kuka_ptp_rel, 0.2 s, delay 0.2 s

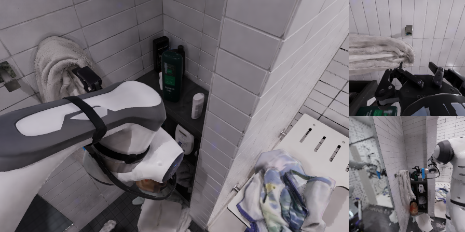R joints 52 0 -71 -127 97 99 -38, 615 43 433, 52 86 -1, 0 1 100, 88. Camera 241 -296 824, 63 15 -76, 23 -97 0

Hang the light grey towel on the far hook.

END
